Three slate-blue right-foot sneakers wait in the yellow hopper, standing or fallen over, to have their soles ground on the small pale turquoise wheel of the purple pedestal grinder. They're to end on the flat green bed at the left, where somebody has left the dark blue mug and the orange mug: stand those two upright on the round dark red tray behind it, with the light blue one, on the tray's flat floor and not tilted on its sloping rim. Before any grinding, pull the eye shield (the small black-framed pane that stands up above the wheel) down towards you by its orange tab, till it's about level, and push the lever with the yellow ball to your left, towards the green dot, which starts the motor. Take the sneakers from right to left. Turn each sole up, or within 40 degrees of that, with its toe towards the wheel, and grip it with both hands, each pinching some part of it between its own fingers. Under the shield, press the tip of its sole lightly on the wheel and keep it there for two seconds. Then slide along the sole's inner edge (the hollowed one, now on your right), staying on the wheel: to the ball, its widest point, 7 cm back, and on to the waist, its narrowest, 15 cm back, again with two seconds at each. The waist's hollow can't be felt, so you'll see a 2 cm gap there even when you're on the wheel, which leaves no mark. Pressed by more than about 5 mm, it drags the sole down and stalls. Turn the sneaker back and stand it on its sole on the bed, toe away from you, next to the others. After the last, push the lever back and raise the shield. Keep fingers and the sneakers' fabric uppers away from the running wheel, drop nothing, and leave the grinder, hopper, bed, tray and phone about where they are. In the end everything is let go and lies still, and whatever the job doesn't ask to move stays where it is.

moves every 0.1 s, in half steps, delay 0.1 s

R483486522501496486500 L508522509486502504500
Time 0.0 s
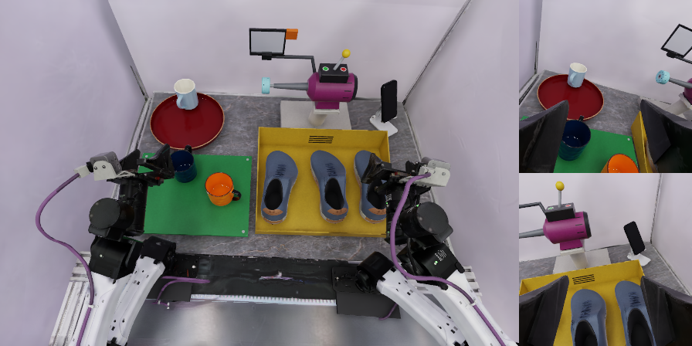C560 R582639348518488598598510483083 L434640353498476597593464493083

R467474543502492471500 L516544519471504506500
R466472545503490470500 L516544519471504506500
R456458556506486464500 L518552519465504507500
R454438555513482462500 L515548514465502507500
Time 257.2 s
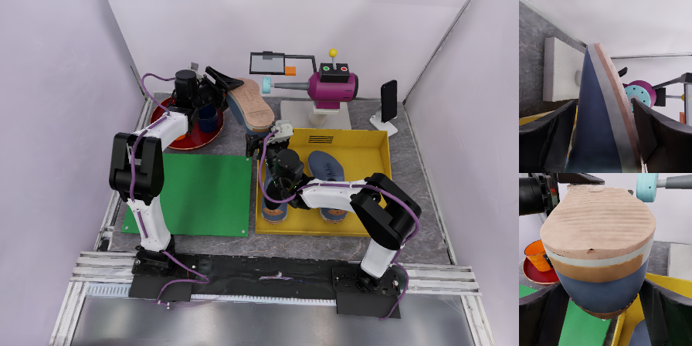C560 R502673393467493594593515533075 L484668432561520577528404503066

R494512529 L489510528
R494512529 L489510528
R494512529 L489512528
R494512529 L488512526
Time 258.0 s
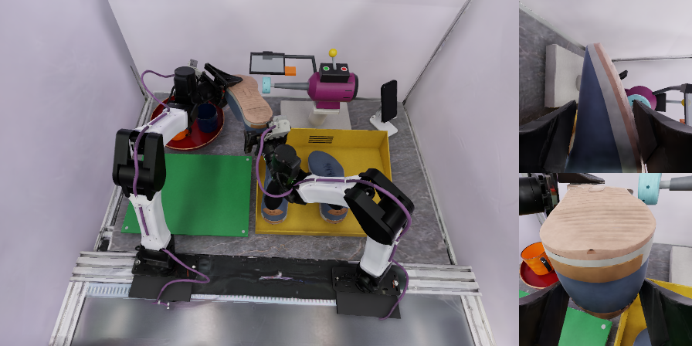C560 R501673397468492594593514533075 L483668436561519577528404502066

R498510515 L492512514
R498510515 L492512514
R498510515 L492512514
R498510513 L493512511
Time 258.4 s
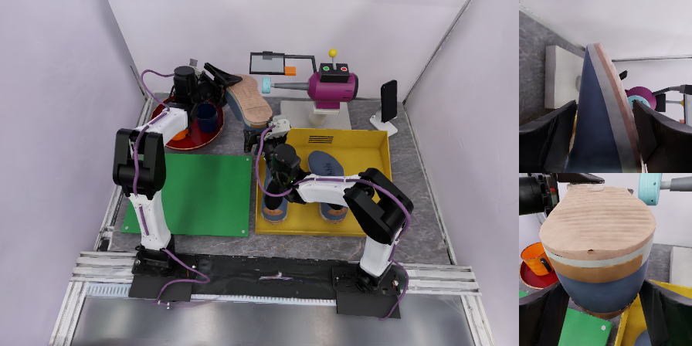C560 R500673398467492594593515533075 L483668437561519577528404502066

R501508509 L493512509
R501508506 L494514506
R503508505 L496516505495498499490
R502508503 L496516505495498499490
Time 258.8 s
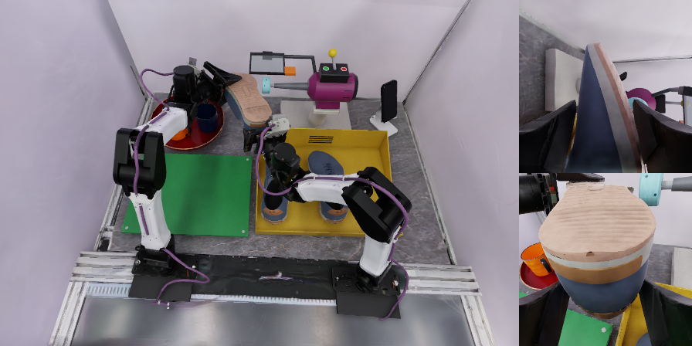C560 R500674399467492594593515534075 L482668437561517578528404500066

R502508503 L498518504493498500490
R502506503 L498518504493498500490
R503506501 L497520502492498498490
R503506501 L497520502492498498490
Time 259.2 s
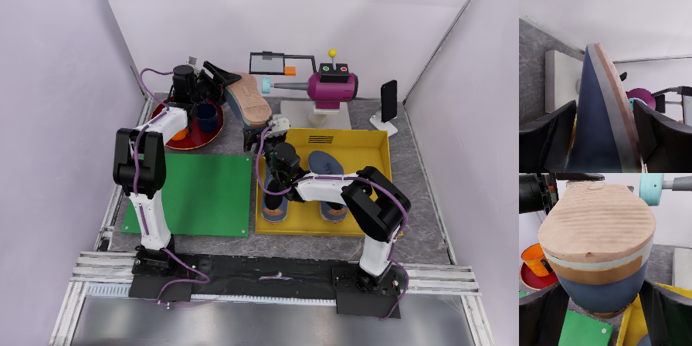C560 R500674399466492594593515534075 L482667438561517578528404499066

R503506501 L498522501490498499490
R503506501 L498522501490498499490
R503506501 L497522502490498499490
R503506501 L497522502490498499490
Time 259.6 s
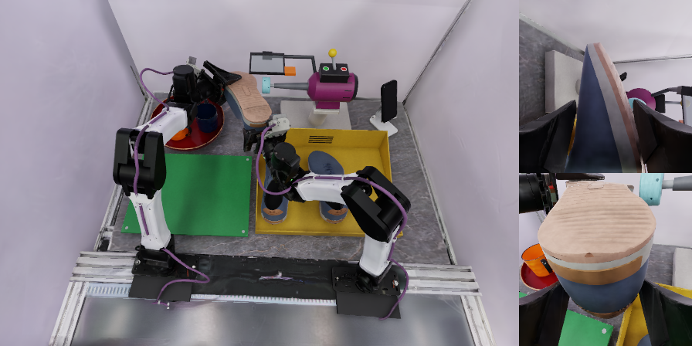C560 R500674399466492594593515535075 L482667438561517578528404498066

R502506499 L498520501490498499490
R502504499 L498520501490498499490
R502504499 L498520501492498498490
L498518501492498498490
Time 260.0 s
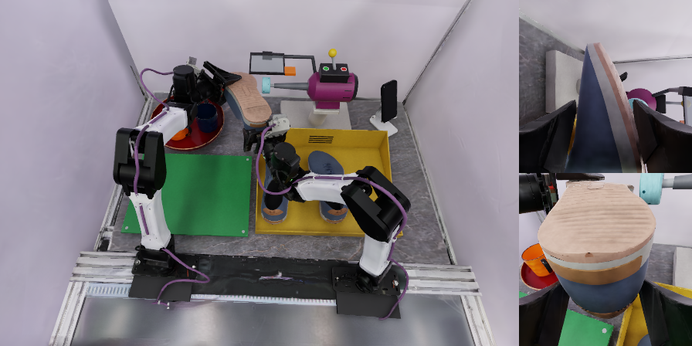C560 R500674399466492594593516535075 L482668438561517578528404499066

L498514501493498500490
L497510499
L497506499
L497504499
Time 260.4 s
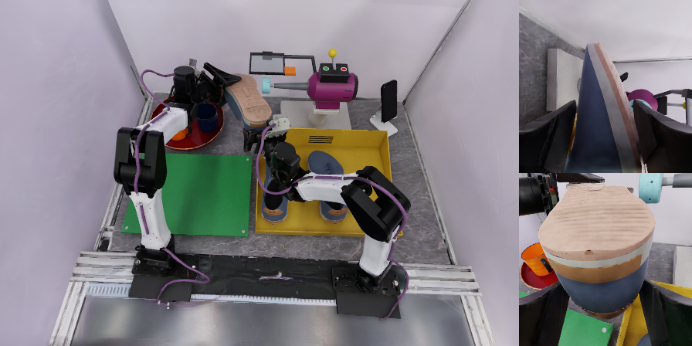C560 R500674399466493594593516534075 L482669438561519577528404502066

hold
hold
hold
hold
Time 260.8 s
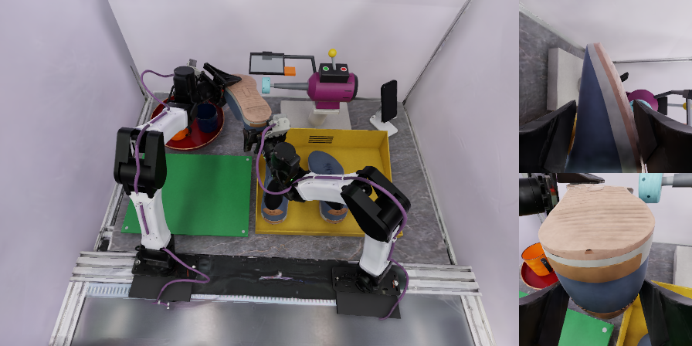C560 R500675399466493594592516534075 L482669438560519577528404502065

hold
hold
hold
hold
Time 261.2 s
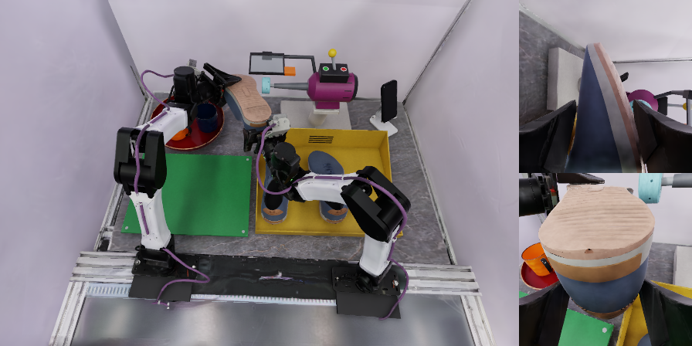C560 R500674399466493594592516534075 L482670438560519577527404503065

hold
hold
hold
hold
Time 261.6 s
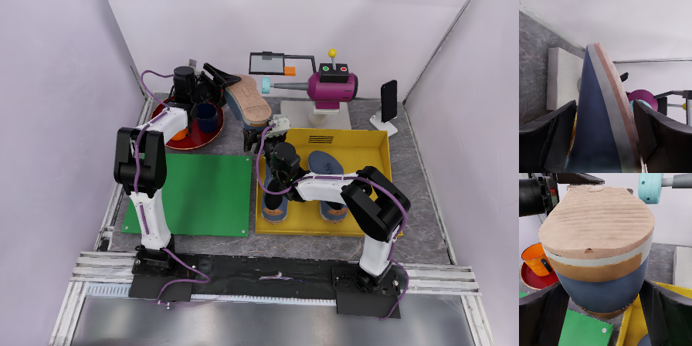C560 R500674399466492594592516534075 L482670438560519577527404503065

hold
hold
hold
hold
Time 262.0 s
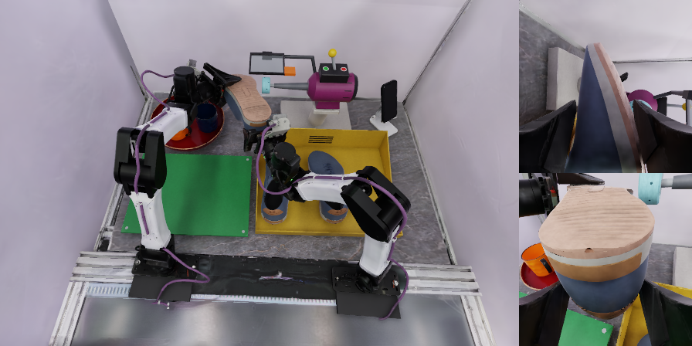C560 R500674399466492594593516534075 L482670438560519577527404503065

hold
hold
hold
hold
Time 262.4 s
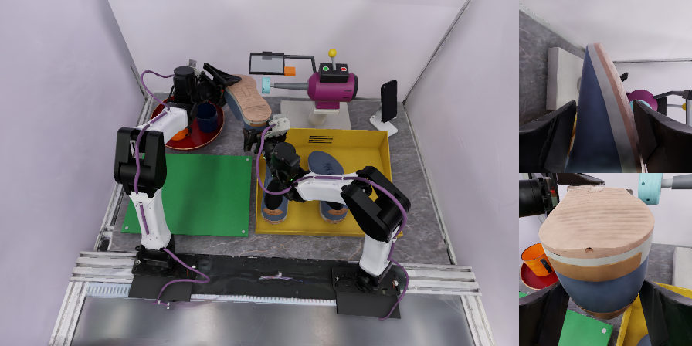C560 R500674399466492594593516534075 L482670438560519577527404503065

hold
hold
hold
hold
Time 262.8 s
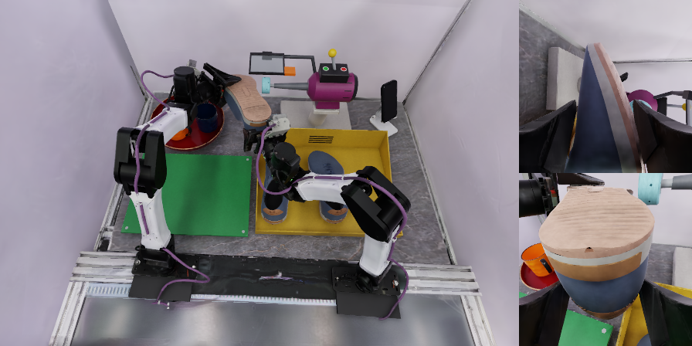C560 R500674399466492594593516534075 L482670438560520577527404503065

hold
hold
hold
hold
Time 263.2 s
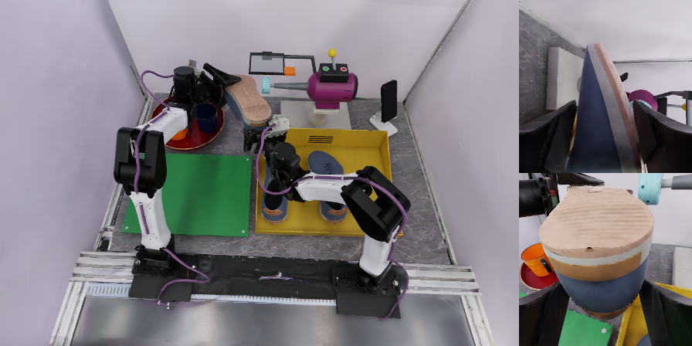C560 R500674399467492594593516534075 L482670438560520577527404503065

hold
hold
hold
hold
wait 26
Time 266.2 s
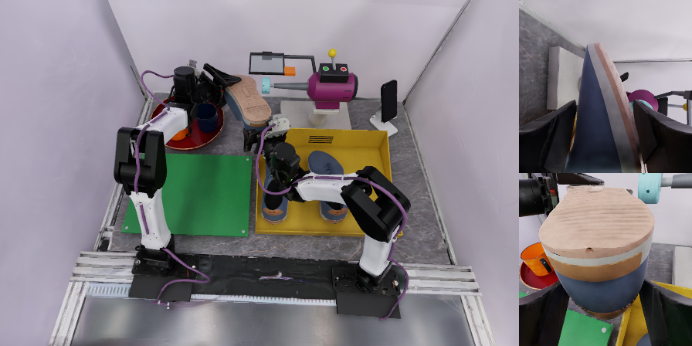C560 R500675399467493594593516534075 L482670438560520577527404504065

hold
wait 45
R491504496 L492506498
R485510495 L485512495
R480512493 L482514492
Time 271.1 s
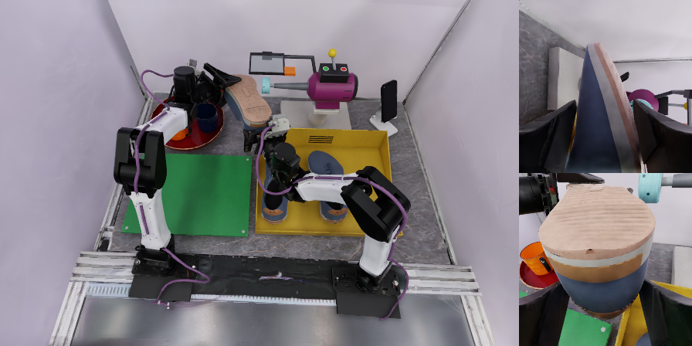C560 R500675399466493594593515534075 L482670438560519577528404502065

R480512493 L482516492
R478516494 L478522494
R474520495 L475528494
R471524494 L473534493
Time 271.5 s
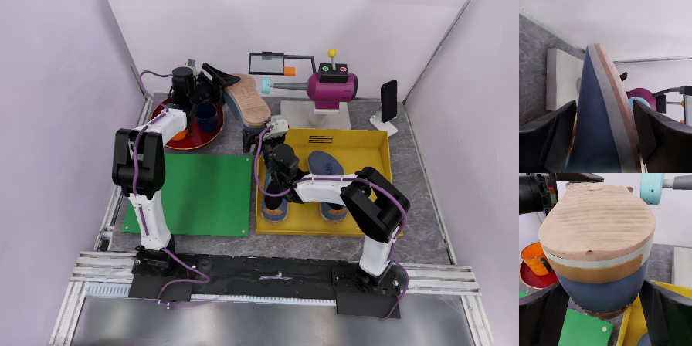C560 R499674398467492594593514534075 L481668437560517578528404500065

R469526495 L468536493
R470524497 L471534494
R474520499 L475528496
R477516500 L477524497
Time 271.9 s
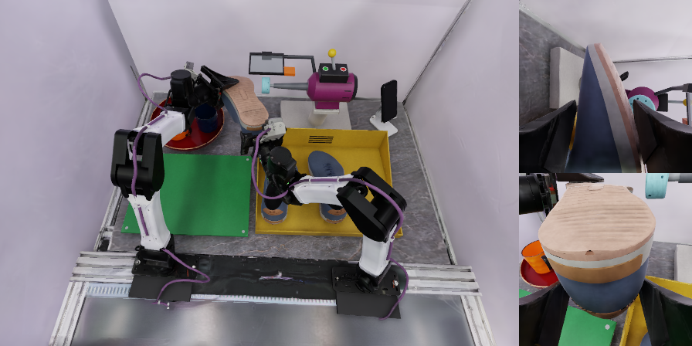C560 R498676397467492594593514534075 L480670436560518578527404501065

R478514502 L478522499
R479514501 L479522501
R480512502 L479522501
R487510501 L486522499
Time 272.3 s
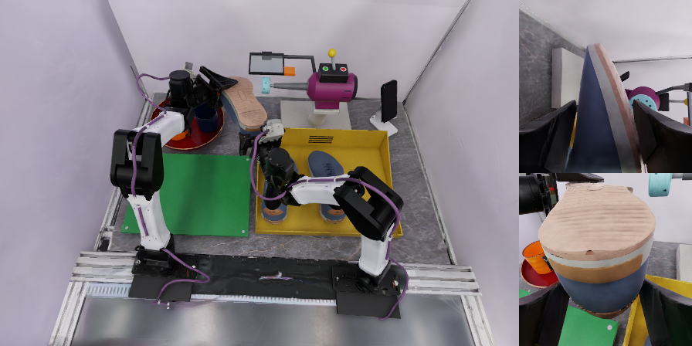C560 R496677397467491594593515533075 L479671436560518578528404500065

R493508500 L492518498
R497506499 L496516498
R498504501 L499512498
L502510499
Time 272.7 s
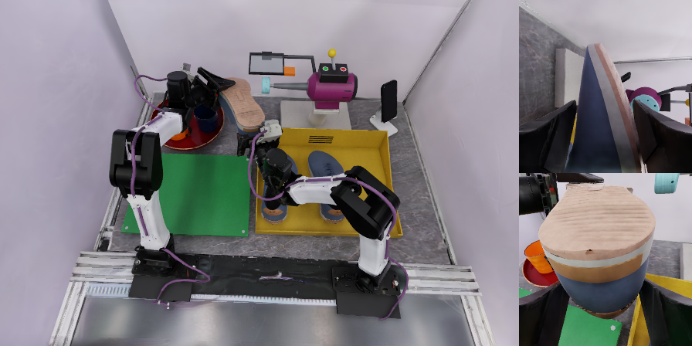C560 R495677397467492594593515534075 L477672436560518578528404501065

L502510499
L502510499
L502510499
R503504501 L502508499
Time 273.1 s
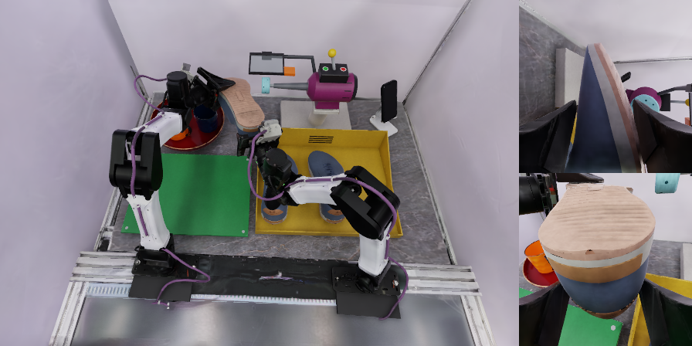C560 R495677397467492594593515534075 L477672436560518578528404501065

R503504501 L502508499
R503504501 L502508499
L502508499
L502508499
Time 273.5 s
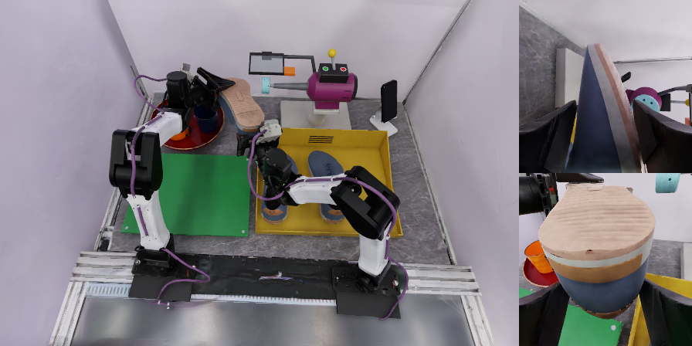C560 R495677397467492594593515534075 L477672436560519578528404501065

L502506499
L503506501
L504506500
L503504501
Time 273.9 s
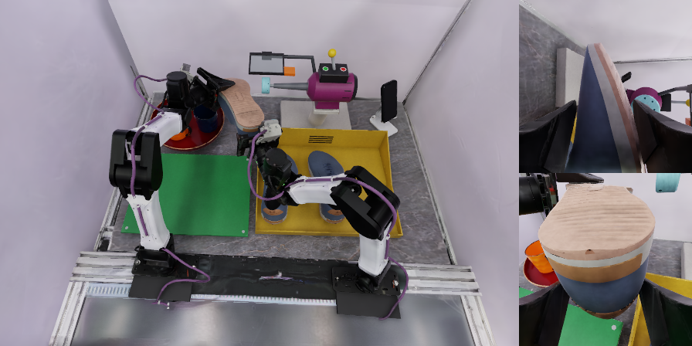C560 R495677397467492594593515534075 L477672436560519578528404502065

L503504501
hold
hold
hold
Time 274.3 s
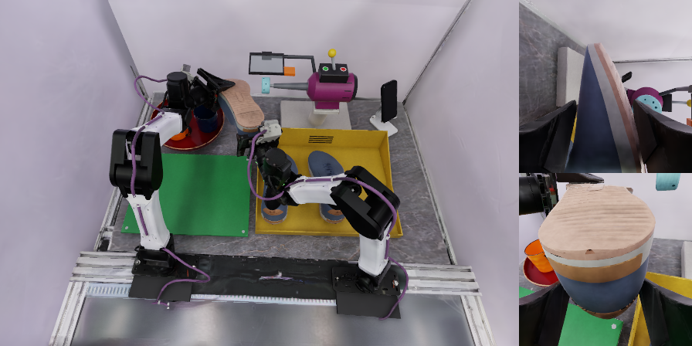C560 R495678397467493594593516534075 L477673436560520578528404502065

hold
hold
hold
hold
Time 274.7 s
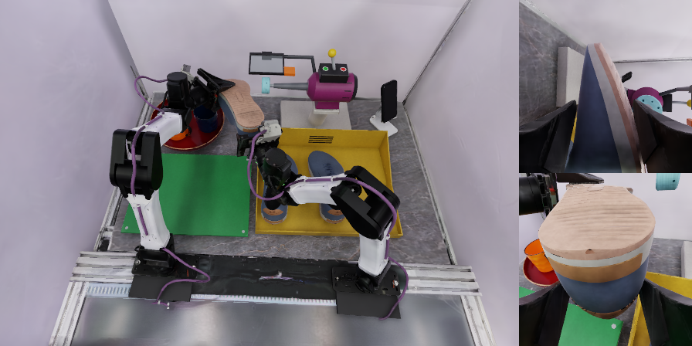C560 R495678397467493594593516534075 L477673436560520578528404503065

hold
hold
hold
hold
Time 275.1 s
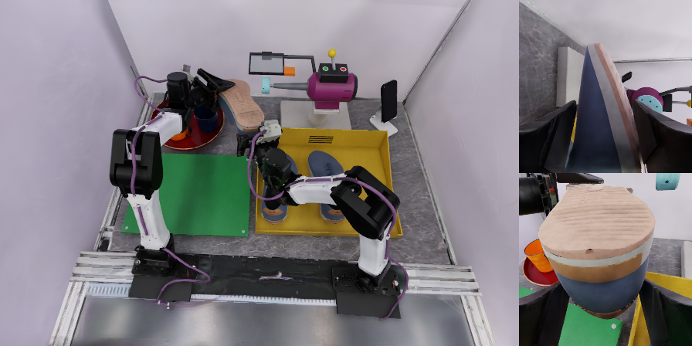C560 R495678397467493594593516534075 L477673436560520578528404503065

hold
hold
hold
hold
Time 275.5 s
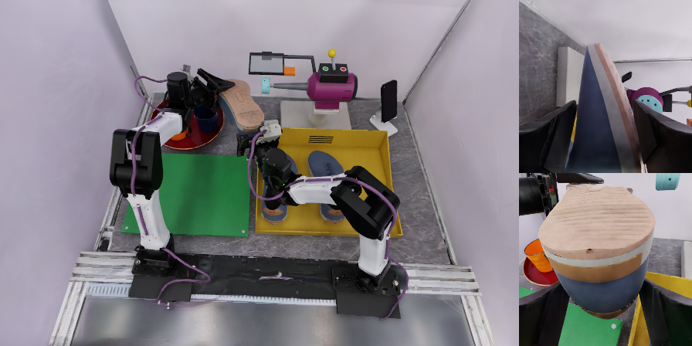C560 R495678397467493594593516534075 L477673436560520577528404503065

hold
hold
hold
hold
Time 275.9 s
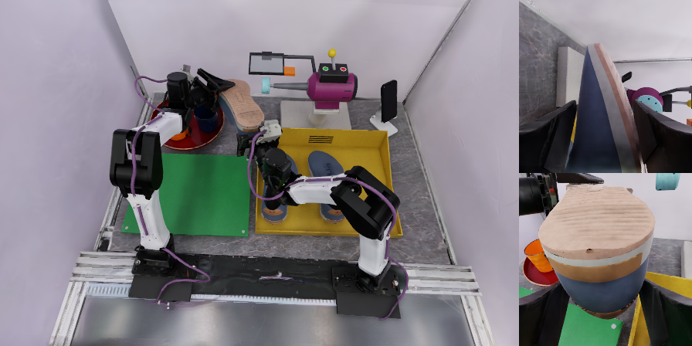C560 R495678397467493594593516534075 L477673436560520577528404503065

L502496499
hold
hold
hold
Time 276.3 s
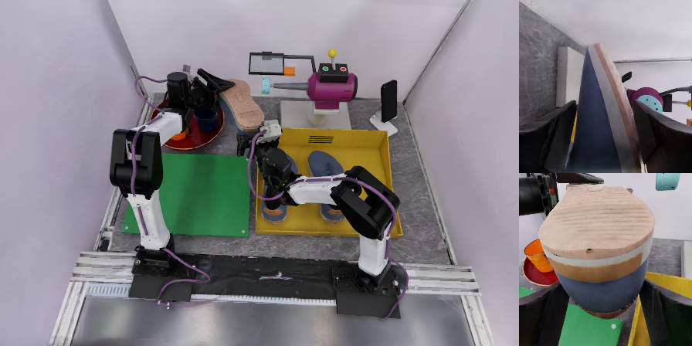C560 R495678397467493594593515534075 L477673436560520577528404503065

hold
hold
hold
hold
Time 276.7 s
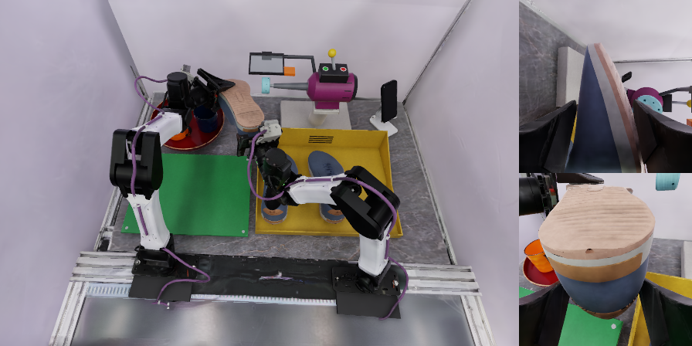C560 R495678397467493594593515534075 L477673436560520577528404503065

hold
hold
R502498499502500499514
R502498499502500499508
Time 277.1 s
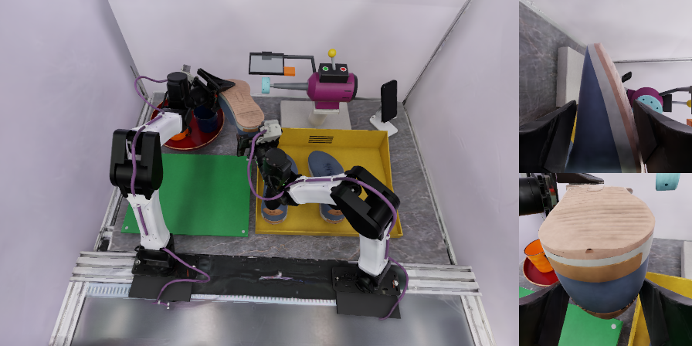C560 R495678397467493594593516534075 L477673436560520577528404503065

R500500500502500499507
R499506498 L492498507503494501490
R498508497 L487498510504492502490
R498510497 L487498513504490502490
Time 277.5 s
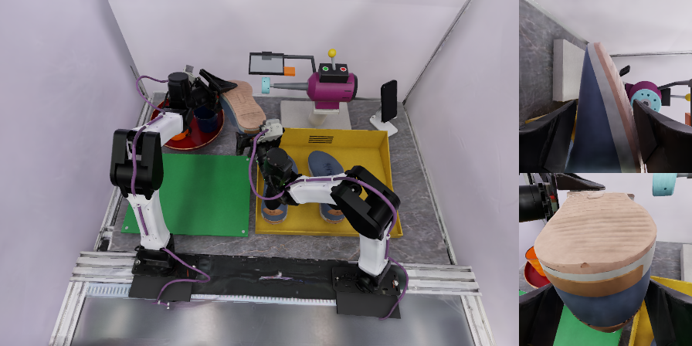C560 R495676398468491594593517534083 L479673434564519575526404503065

R508512470 L487500513504490502490
R517514443 L487498513504490502490
R527518419497500495500 L484498512504490502490
R528510407 L477498516503488501490
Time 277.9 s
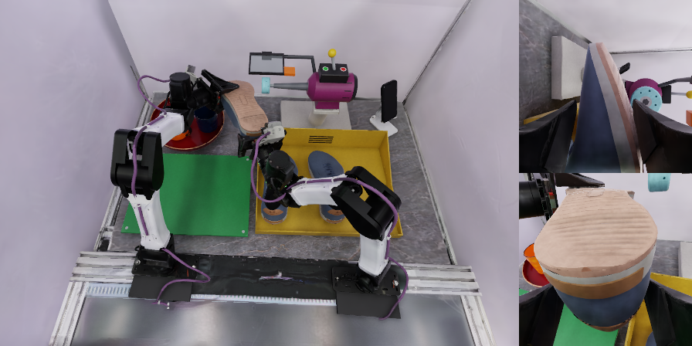C560 R498679395468491594593516533083 L481673433565519573527404502064

R521496418495498496500 L461492516513480511460
R522498436492500495500 L450482513526476520460
R527508456489502490500 L447470508537474527460
R528524465485502486500 L447444501547476533490
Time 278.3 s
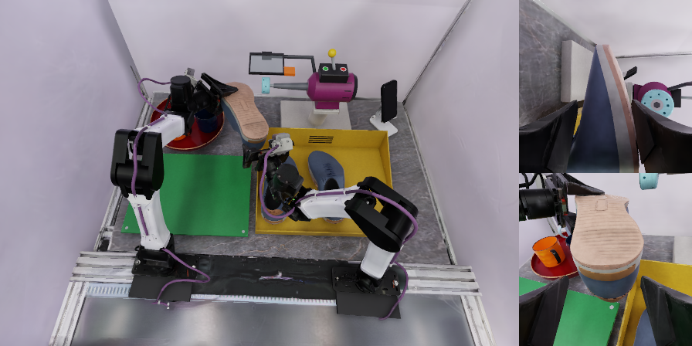C560 R502675385469489594593518533083 L478678433560522576532405502062

R529540467480502482500 L448416498555476535490
R529546467477502481500 L446400499559476537490
R530548464475502482500 L443404499557474538490
R531548466475502482500 L443414499552474541490
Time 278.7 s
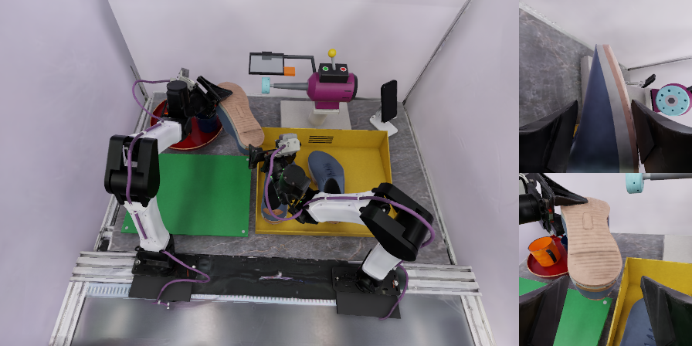C560 R506673383471492595594517530083 L472676432551519584548413491062

R532550465475502482500 L442426497549472543490
R532554465474500480500 L443432494545472545490
R534556463474502480500 L444432491544472546490
R535556465474502480500 L446430490542472547490
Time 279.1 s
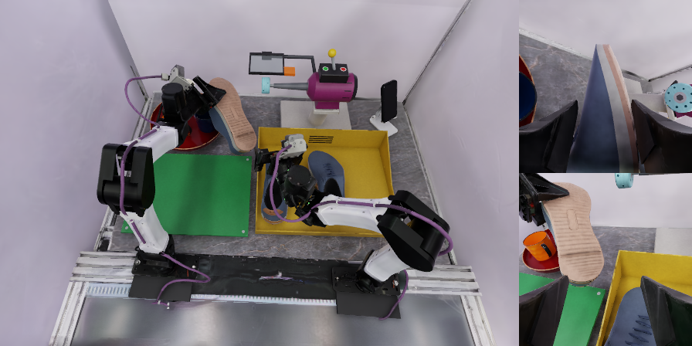C560 R511673379472497596595517528083 L465673431539515591566427483062

R538556466474502480500 L449428488538472549490
R540556465474502480500 L451428487537472550490
R542556466476504479500 L450432486535472551490
R543558467476504479500 L452438482531472552490
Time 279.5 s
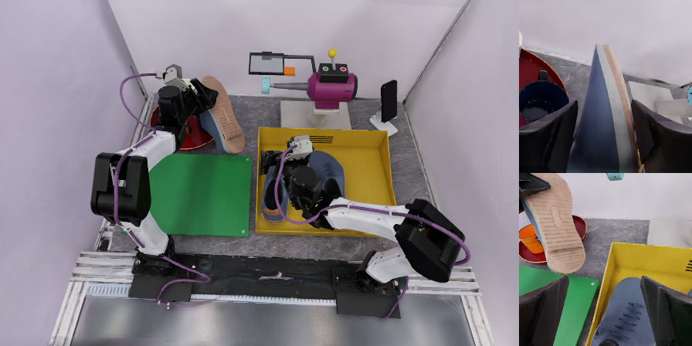C560 R516673376474503596595516526083 L457669429527512596583447484062

R543560467476504479500 L449446481527472554490
R543560467474504480500 L448448479524472556490
R543560467474504480500 L448450479520472553490
R539558468477504481500 L451454480517474548490
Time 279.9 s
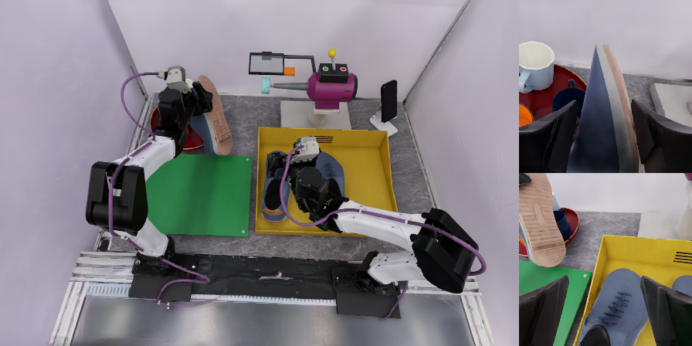C560 R521673374476508597596514523083 L452667426516511598594469488062

R536560470477504481500 L457458482516478542490
R527560475480502482500 L467462487513482530490
R523558477481502483500 L470466488511484526490
R524556479481502483500 L474464488512486523490
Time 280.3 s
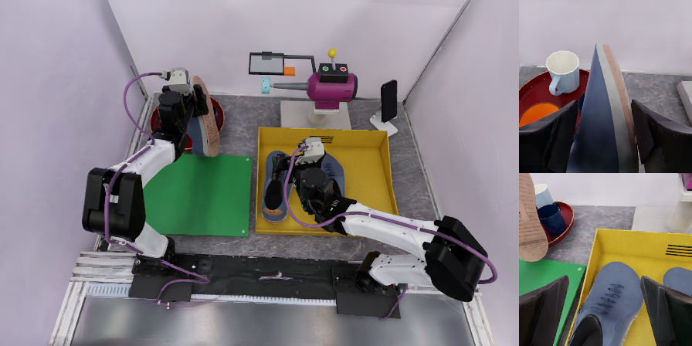C560 R524674371477512597597513521083 L447666423507510599599487494062

R525554476482502485500 L475462485512486523490
R527550475482502485500 L474462483513486525490
R525550476484502484500 L473460486513486525490
R522550478484502484500 L477460488511488519490
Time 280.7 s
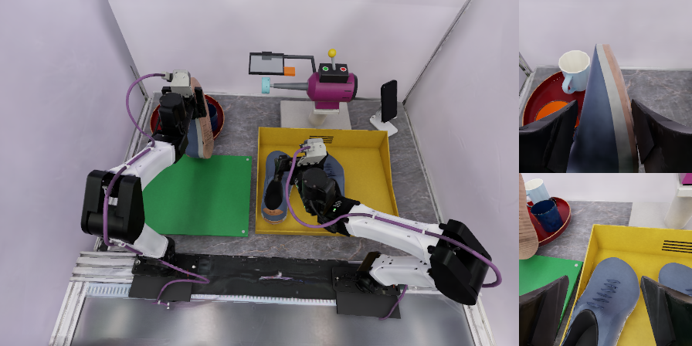C560 R526675370478514596597512521083 L445666422503511599600497497062

R518552483485502486500 L483460491512490512490
R516552484485502486500 L487460494511492507490
R514550485486502488500 L490460494512494505490
R513548483487502487500 L492462495512494505490
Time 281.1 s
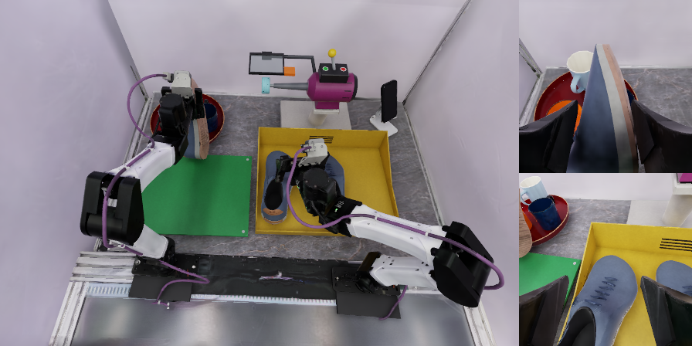C560 R527675370478515596597512520083 L443666421500511599600502499062

R513546483487502487500 L492462495512494505490
R511542484488500488500 L492464495511494503490
R507528489490500492500 L495470499510496501490
R503514494495500496500 L496480500507498500490
